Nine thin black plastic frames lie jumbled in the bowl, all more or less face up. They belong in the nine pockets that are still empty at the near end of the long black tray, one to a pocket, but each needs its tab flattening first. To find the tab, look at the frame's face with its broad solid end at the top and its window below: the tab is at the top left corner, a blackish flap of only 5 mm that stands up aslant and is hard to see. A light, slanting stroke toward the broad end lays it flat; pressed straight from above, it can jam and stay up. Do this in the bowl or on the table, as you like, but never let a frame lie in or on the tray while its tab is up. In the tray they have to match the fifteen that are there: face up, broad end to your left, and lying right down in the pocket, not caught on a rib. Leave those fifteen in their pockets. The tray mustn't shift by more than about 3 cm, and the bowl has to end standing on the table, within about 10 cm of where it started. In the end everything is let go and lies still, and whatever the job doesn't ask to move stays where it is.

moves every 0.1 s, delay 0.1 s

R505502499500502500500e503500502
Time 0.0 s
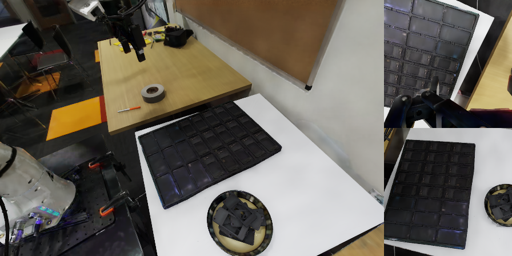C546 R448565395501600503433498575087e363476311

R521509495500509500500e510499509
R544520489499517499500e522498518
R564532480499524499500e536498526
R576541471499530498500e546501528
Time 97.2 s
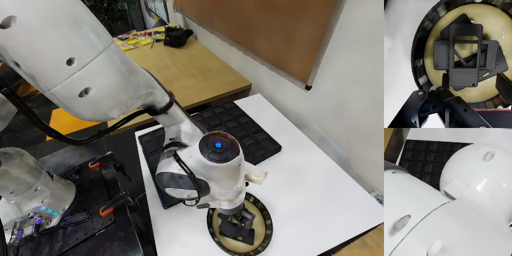C546 R516652300511599500576492436063e431503309

R500501504
R500501498
R500501497
hold
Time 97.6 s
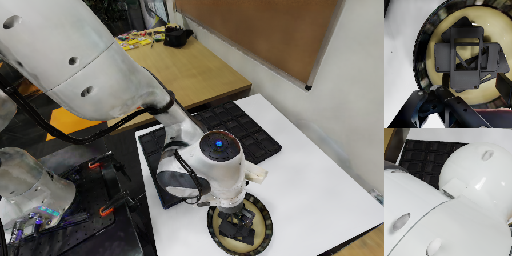C546 R516652301511599500576492435063e432504309

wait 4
R501512500
R502523500499500500500
R504530500499501500500
R505526500
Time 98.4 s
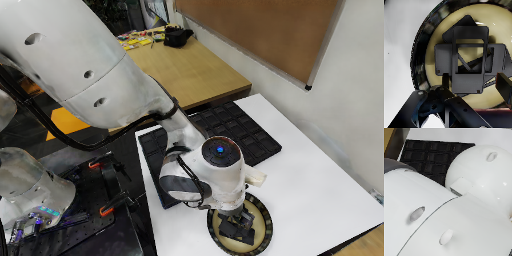C546 R516660302510599500576492435063e435508309

R504516500
R502510499
R501506499
R501504499
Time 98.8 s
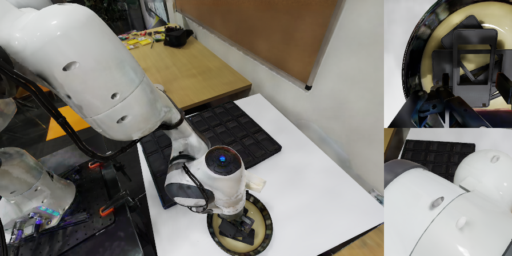C546 R517665302510599500575492435063e439513309

R501502499499500500472
R501501500499500500472
R501500500499500500474
R499500500500501500483
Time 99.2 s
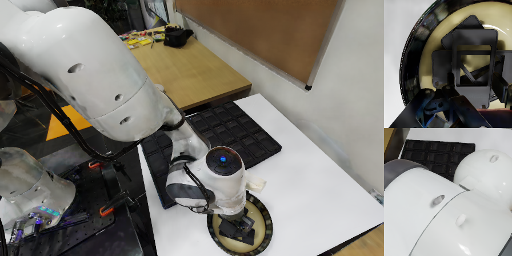C546 R518666302510599499576492435051e439513310

R499500499500501500484
R499500499500500500484
R499496500
R498491500
R498482500500500503490
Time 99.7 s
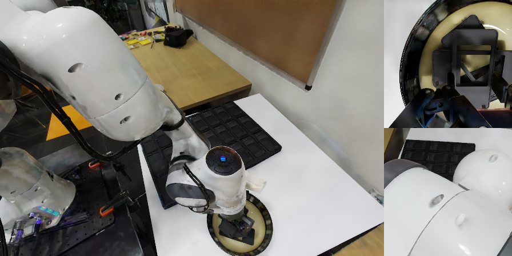C546 R518665301510599499575492435051e438512310

R498476500501500506490
R500473500501500508490
R500475500501500507490
R500487501500500504490
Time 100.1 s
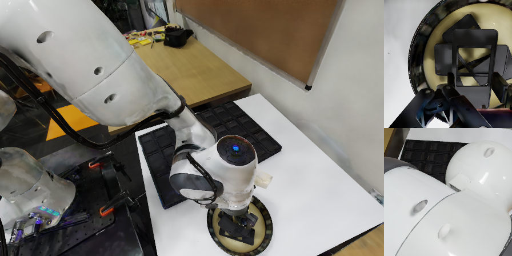C546 R517656301502600500576498435051e435508310

R500496501
R500502501
hold
hold
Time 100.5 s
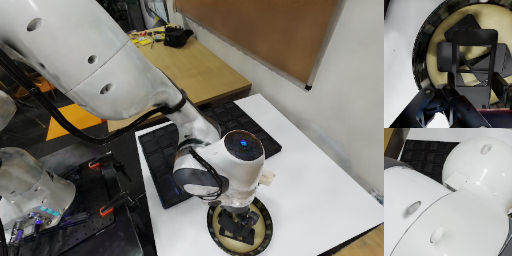C546 R517654302500600500576500435051e434507310

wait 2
R492499499500492500490
R484500497500484500490
R479500497501482500490
R480500497501482500490
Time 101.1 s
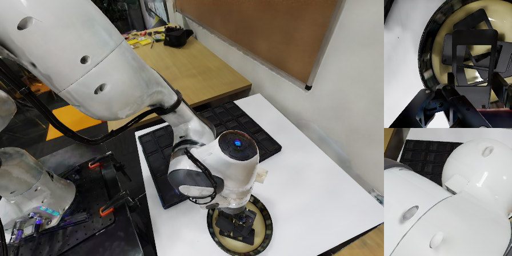C546 R512654301499600499586500450051e433505309

R482500498501482500490
R481500499501482499490
R481500498501482499490
R481500498500482500490
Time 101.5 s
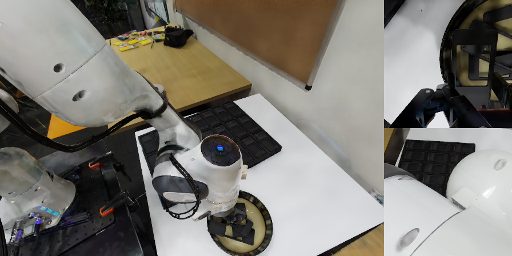C546 R504655300500600500597500475051e429502305

R481500498500482500490
R481500498501482500490
R481500497501482499490
R482500497500482500490
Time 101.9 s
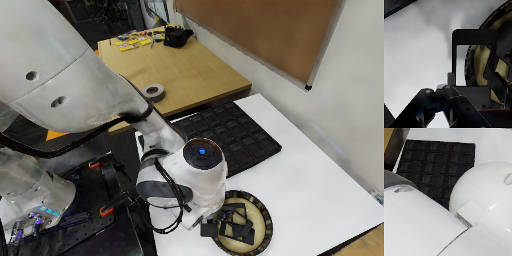C546 R497655298500600500600500502051e426499303

R481501499500482500490
R481501499501482500490
R481501497501481499490
R481502497500481499490
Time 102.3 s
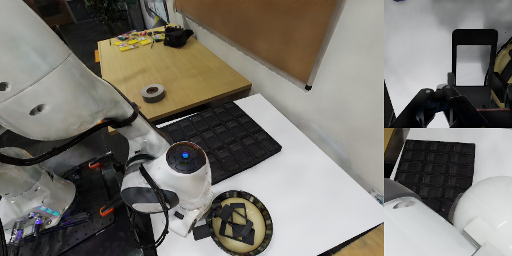C546 R490655298500600500597501526051e424498300

R482502499500482500490
R482502498501482500490
R482503497501482500490
R481505497500482499490
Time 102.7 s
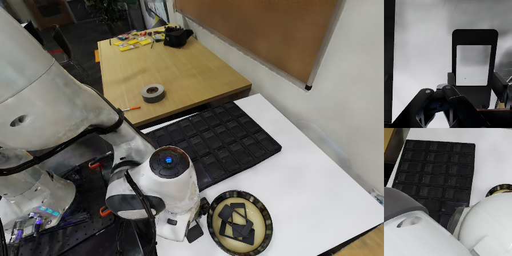C546 R483656297499600500586501552051e422496297

R483507499500482500490
R485509498500482500490
R489513497500482500490
R492517499501482499490
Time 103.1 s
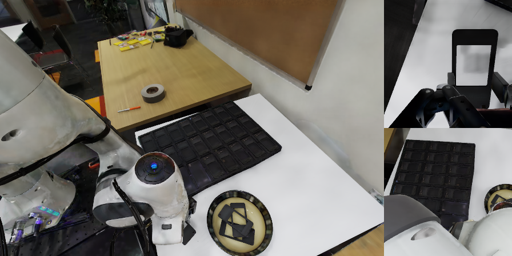C546 R476660296499600499569501573051e421497295

R496519500501482500490
R499519499500482500490
R501519498500482500490
R501520499500482499490
